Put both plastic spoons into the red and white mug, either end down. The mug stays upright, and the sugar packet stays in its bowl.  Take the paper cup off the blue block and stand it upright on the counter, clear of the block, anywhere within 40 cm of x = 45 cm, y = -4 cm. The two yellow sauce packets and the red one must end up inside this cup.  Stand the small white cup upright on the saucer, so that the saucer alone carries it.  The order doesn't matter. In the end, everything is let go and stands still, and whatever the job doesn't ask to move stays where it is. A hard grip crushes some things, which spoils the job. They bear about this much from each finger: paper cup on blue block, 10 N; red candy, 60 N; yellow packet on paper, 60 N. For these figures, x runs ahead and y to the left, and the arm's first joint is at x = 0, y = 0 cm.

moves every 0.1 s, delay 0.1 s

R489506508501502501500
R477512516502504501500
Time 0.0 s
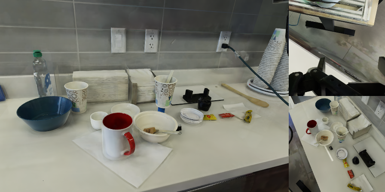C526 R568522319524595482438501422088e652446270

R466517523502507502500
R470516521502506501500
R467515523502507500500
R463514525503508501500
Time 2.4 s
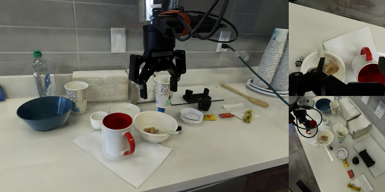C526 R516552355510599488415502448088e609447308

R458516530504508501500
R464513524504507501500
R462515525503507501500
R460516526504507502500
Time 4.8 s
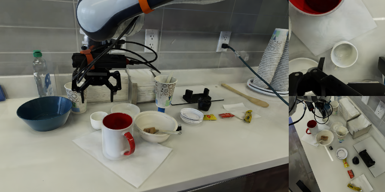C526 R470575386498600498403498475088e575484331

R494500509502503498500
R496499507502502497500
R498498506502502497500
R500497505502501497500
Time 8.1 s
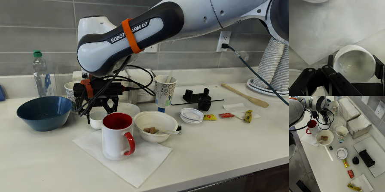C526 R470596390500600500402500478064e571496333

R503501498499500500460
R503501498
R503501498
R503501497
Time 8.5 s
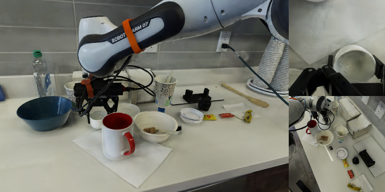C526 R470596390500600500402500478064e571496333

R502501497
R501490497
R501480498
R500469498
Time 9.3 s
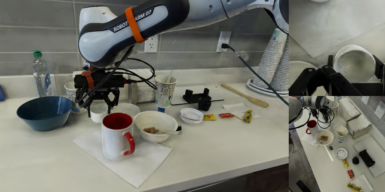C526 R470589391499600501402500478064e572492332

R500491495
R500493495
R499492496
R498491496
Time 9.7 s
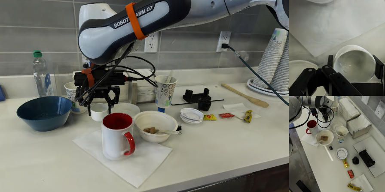C526 R471588390500600501402500478064e572491332

R498492498
R498494500
R498497501
R498500501
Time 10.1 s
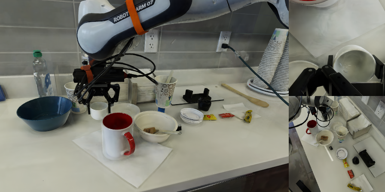C526 R471585389500600500402500478064e573490332

R498502501
R498503501
R498503501
R498503501
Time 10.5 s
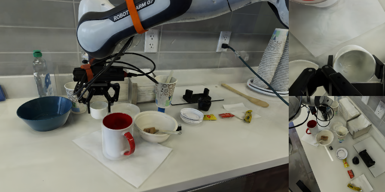C526 R471585389500600499402500478064e573490332

R498503501
R498503501
R498502501
R499502501
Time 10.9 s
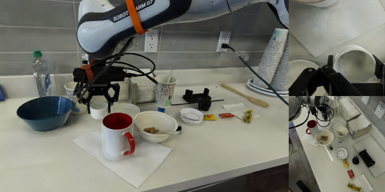C526 R471585389500600499402500478064e573491332

hold
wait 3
R509499511
R519499523
R524499528
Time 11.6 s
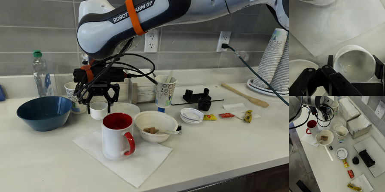C526 R471586390500600499402500478064e573491333

R530499534
R533499535
R531499530
R532499529
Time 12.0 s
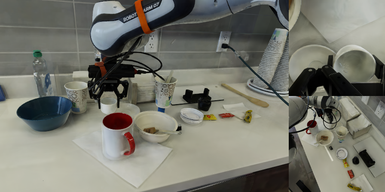C526 R478586401500600499402500478064e576491337

R531498528
R530497526
R523497517
R520501513
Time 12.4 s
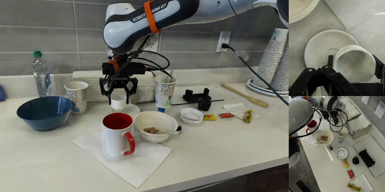C526 R487587411500600498402499478064e579491340

R517505509
R515507509
R512506507
R509507505
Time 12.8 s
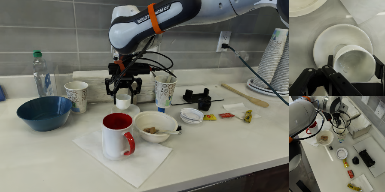C526 R490588414501600498402500478064e580491342

R506508503
R504510502
R504511502
R503510502
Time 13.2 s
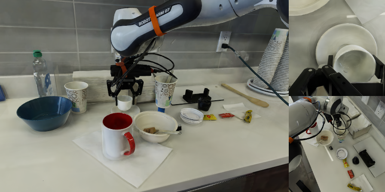C526 R491590414501600497402500478064e580492342

R503510503
R503510503
R503508503
R503506503
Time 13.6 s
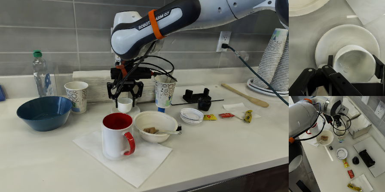C526 R491592414501600497402500478064e580492342

R503503503503500501516
R503502503503500501516
R503502503503500501516
R504501502502500500511
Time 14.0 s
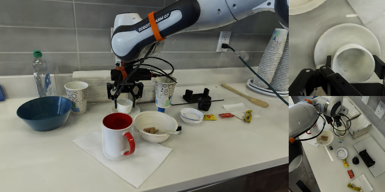C526 R491594414500600498402499478073e580492342

R504499499
R503497498
R502496497
R501497497
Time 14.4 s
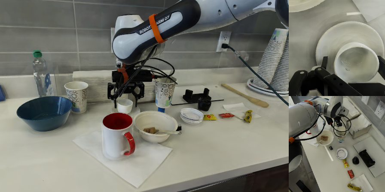C526 R491594415500600500402500478080e580492342

R500498498
hold
hold
R500502501
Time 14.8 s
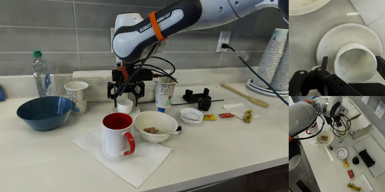C526 R492593414500600500403500478080e580491341

R499502501
hold
hold
hold
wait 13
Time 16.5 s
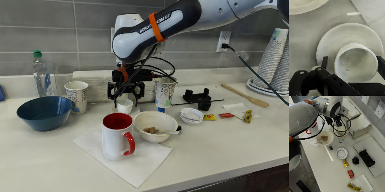C526 R492594415500600500402500478080e580491342

hold
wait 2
R501480499
R502461499
R509441500500500499460
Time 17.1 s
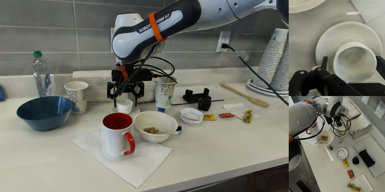C526 R491592415499600500402499478080e581490341

R518428499499500499460
R529421499498499498460
R537420500498499498469
R544427500498499498478
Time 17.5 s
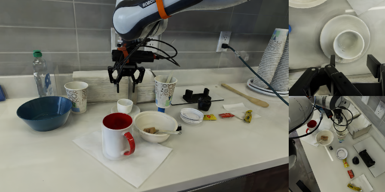C526 R493571418498600502402499479048e584483339

R547434500498498498488
R549450498497505498500
R550463497497512498500
R550480497497519497500
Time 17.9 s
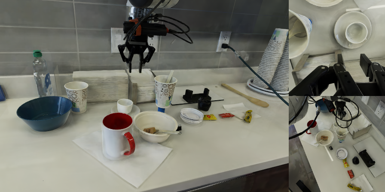C526 R501555421497600502402498482036e590475338

R551491497498524497500
R550497496498527497500
R550498497498528498500
R548498498499528499500
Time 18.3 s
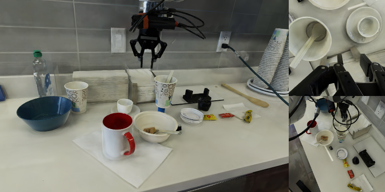C526 R513551423500600500400500508036e595468336

R548497500500528500500
R537497497500520500500
R534497496500519500500
R531497495500518500500
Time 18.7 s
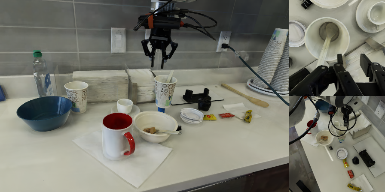C526 R522551425500600500404500529036e598465334

R530498496501518500500
R525498496501513500500
R523498495500511500500
R521498495500510501500
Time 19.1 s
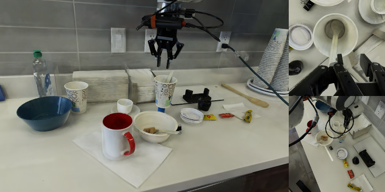C526 R528551426501600500410501544036e600463333

R521498495500510501500
R521498496500509501500
R521497495500509500500
R520497495500509500500
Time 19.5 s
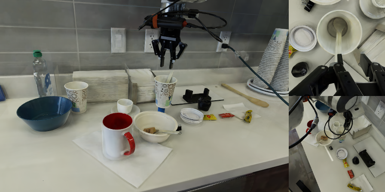C526 R530551427500600500414500551036e601462332

R518497495500508500500
R515498494500506501500
R513498493500504501500
R511498493
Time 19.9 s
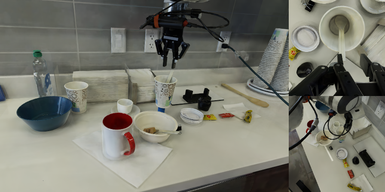C526 R533551427500600500417501556036e602461332

R510498493
R510498493
R510498494
R510499493
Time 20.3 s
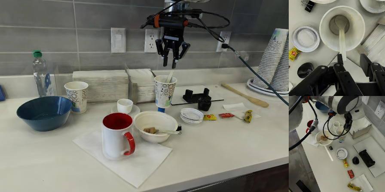C526 R533551427500600500418500557036e603460331

R508500494
R505502495
R502502498
R499502500
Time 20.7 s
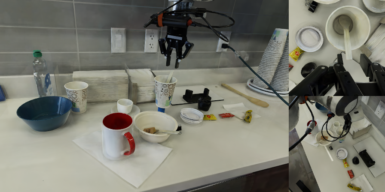C526 R536550425500600500418500558036e604458330

R498502501
R498501502
R498501502
R498501502
R498501502
R498501502
R498501502
R498501502
R498501502
R498501502
R498501502
R498500502
R498500502
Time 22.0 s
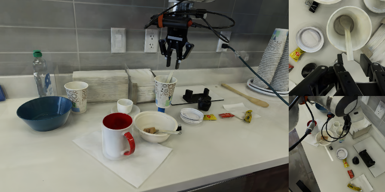C526 R536551425500600500418500558036e605458329

hold
hold
hold
hold
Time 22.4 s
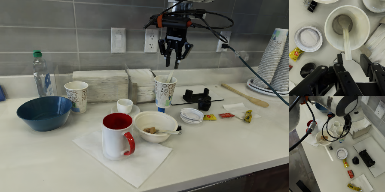C526 R535551426500600500418500558036e604459330

R501499498
R501499498
R501508500
R502517501
R502522501
R501524502
R502518502
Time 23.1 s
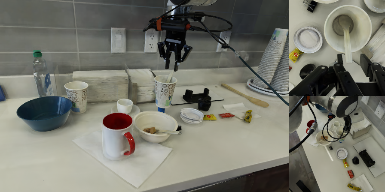C526 R535554426500600499418501558036e603460331

R502512501
R503506500
R503502500
R503501499
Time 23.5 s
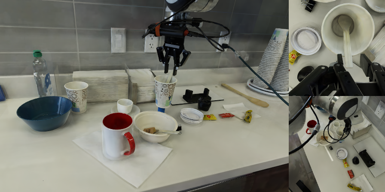C526 R535558426501600499418501558036e602461332

R503501499
R503501499501500500464
R504501499501500500464
R504500498501500500466
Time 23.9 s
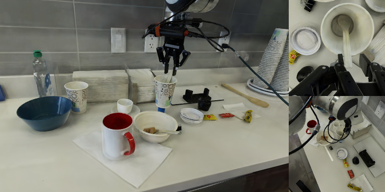C526 R535558427500600499418501558028e602461332

R504499498501500500477
R503497498500500500486
R503497498500500500490
R502497499500499500490
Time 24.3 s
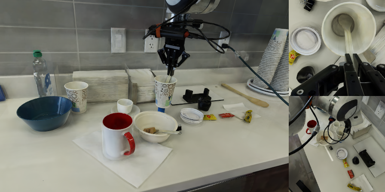C526 R535558427500600500418500558010e603461332

R501499499500499500490
hold
hold
hold
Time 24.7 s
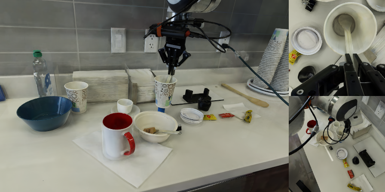C526 R536558426500600500418500558010e603460331

hold
R501493503
R502486504
R501480504503498498490
R500475504506496496490
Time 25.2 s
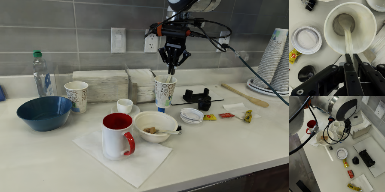C526 R536557426500600501418499557010e603460331

R498474501511492493490
R495474497515490491490
R493476493518489490490
R493479490520489489490
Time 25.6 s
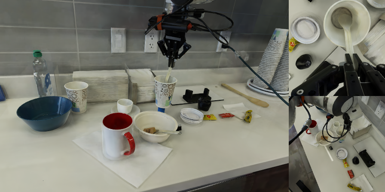C526 R534548427505599514412498548010e604457326

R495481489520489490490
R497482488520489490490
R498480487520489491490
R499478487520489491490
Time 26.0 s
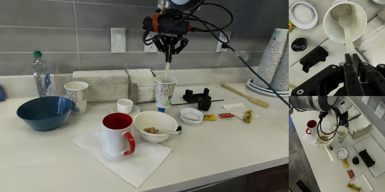C526 R531543425512594531407499537010e605453320

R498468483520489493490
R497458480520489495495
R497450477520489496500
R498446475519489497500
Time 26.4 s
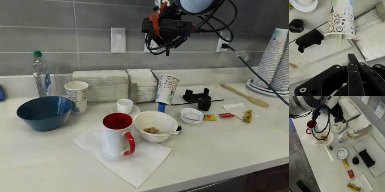C526 R529535420514585551403501525000e609449313

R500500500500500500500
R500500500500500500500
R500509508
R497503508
